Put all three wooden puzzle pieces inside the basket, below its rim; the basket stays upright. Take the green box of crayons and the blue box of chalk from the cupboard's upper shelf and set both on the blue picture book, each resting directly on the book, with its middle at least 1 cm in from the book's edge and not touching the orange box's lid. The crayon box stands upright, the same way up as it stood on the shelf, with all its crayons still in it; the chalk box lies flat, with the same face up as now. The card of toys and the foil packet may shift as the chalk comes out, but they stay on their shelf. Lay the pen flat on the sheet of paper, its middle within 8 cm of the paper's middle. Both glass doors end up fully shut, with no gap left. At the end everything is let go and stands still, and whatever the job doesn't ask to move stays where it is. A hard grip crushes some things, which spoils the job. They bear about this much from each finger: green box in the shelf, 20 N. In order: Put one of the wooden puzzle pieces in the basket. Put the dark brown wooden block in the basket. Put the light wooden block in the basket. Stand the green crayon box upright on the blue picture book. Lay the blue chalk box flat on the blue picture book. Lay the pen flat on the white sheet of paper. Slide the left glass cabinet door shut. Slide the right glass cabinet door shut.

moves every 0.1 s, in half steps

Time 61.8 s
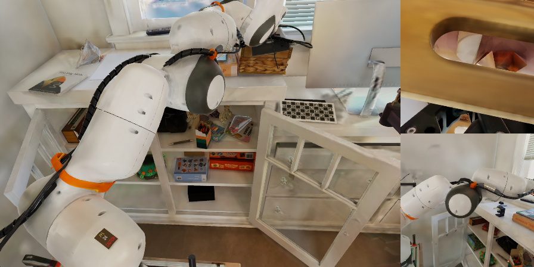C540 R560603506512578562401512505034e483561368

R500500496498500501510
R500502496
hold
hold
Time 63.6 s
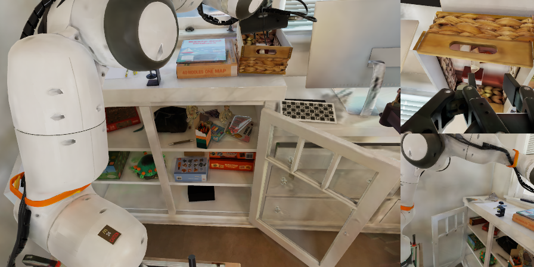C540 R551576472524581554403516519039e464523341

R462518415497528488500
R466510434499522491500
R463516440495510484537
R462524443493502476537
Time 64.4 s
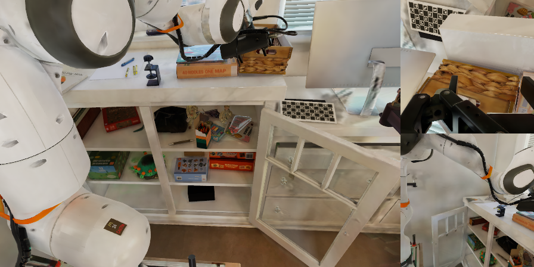C540 R542589452540582541408535520077e455515326

R469540483488482472500
R470544485487480470500
R474534492491482473500
R468540493489482474500
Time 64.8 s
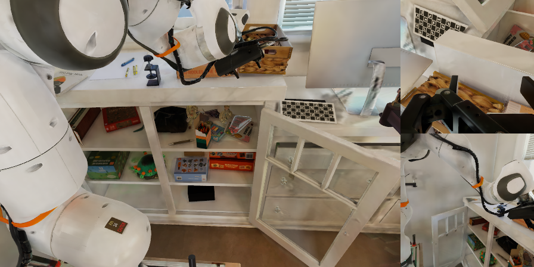C540 R537598446547580536413548508077e454514324

R464542493487480470500
R469530502492482475500
R461536504491478473500
R456540505487474470500
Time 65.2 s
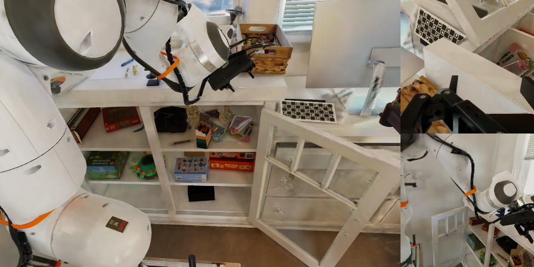C540 R533606442554578533419558496077e453514323

R467526510493480476500
R461528513492476475500
R460530514490472471500
R452536516487468466500
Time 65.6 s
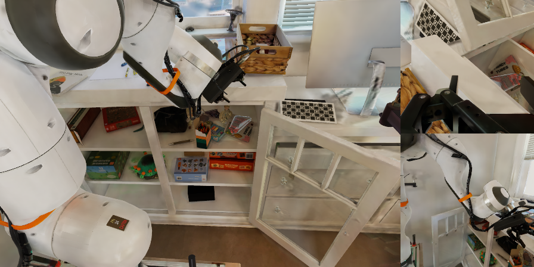C540 R526615439561572534431569478077e452514323

R445544516484468465500
R440546521483468463500
R439546526483468463500
R439548531482466462500
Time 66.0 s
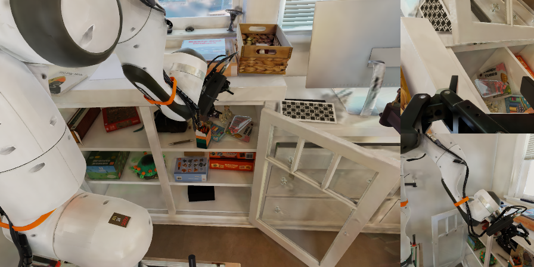C540 R517623437567564537449576459077e451514324

R440550532482466462500
R443556533482466462500
R442558536482466464500
R445562537482466464500
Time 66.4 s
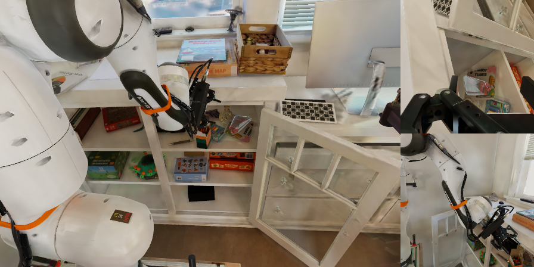C540 R508632437572556541473577443077e449515328

R446564538483466463500
R447566540483466463500
R446570543483466463500
R449570544483464463500
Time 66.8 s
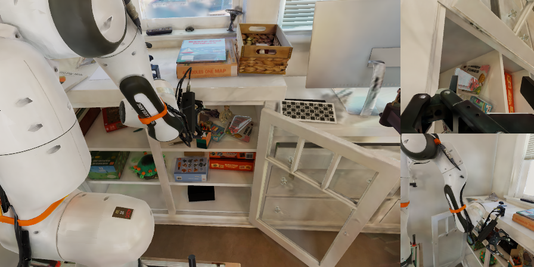C540 R501641437574547547498572431077e448517335

R450572545483462463500
R453574546484462465500
R454576545484462465500
R455578547483460463500
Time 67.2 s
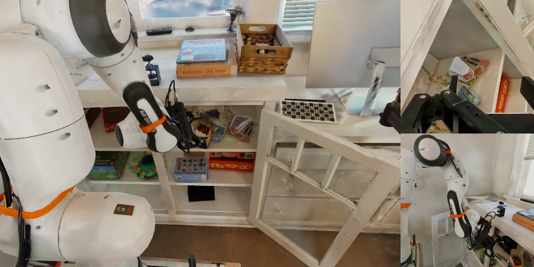C540 R495651438573539556523563426077e446522345

R455580547482460464500
R455584547482460464500
R457586546482460464500
R457588546482460464500
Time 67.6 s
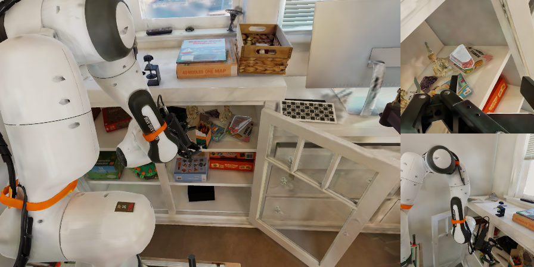C540 R490661439568532566548548427077e443528354

R458592547482460464500
R457594550481460463500
R458596552481460463500
R462598554482460464500
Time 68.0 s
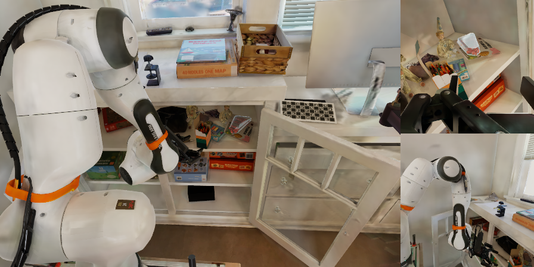C540 R485672440561528574568529433077e441537364

R465598555482460464500
R470596559482460464500
R473594564482460464500
R483592582490462471500
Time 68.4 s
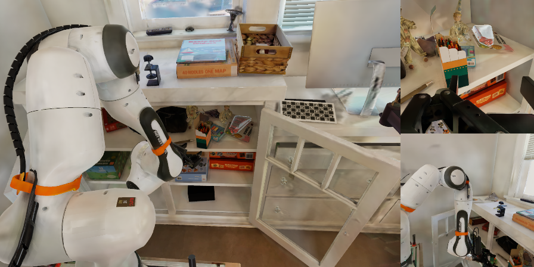C540 R482682443552526582583509445077e438546371

R491592596499464478500e468620565
R497590601503468485500e465626562
R495576584504476491500
R492568578507478496500
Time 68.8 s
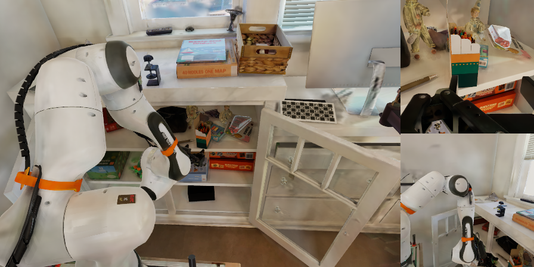C540 R483690452544522587590499455077e435557377

R492560574507480500500
R496554572507480500500e461588528
R497550567505484501500e453586523
R491548561505484501500
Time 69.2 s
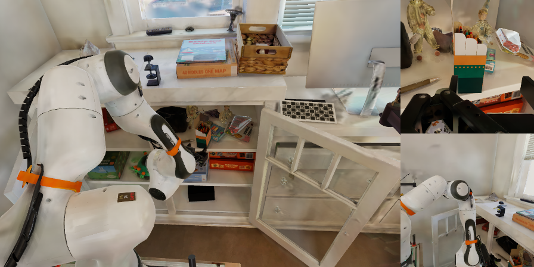C540 R485692458539518590592498461077e432565380

R484550556503484505500
R485548550503486505500e454574513
R492546546501488506500e453572511
R491544544500488504500
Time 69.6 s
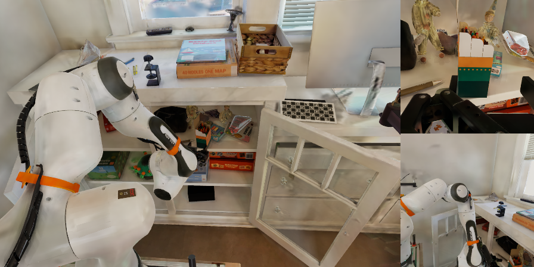C540 R486694462535516592594498465077e427570381

R486546543500490504500
R487546538499492505500e456566505
R489542532499494505500e463558503
R488538528499496505500
